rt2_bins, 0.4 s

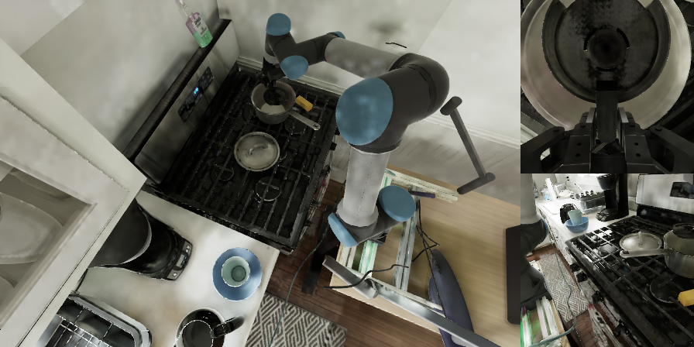R 565 -348 181, 11 -12 -99, 71 70 0, 19. Camera 297 397 967, 16 -39 -90, -92 -39 0

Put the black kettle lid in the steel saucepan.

0 128 129 128 128 128 128 255
